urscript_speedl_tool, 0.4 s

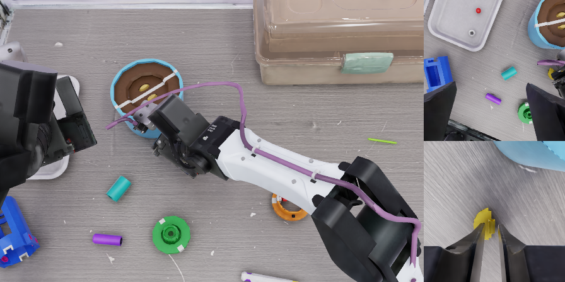R -77 829 352, -35 85 39, 55 -15 82, 19. L -269 598 287, -26 73 63, 93 1 38, 90. Camera 856, -3 90 42, 100 4 0

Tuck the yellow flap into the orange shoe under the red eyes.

speedl(in_tool([-0.004, 0.001, 0.003, -0.01, -0.01, 0.02]), a=5) # right
rq_move(203) # right
speedl(in_tool([0.000, 0.000, 0.000, 0.00, 0.00, 0.00]), a=5) # left
rq_move(0) # left
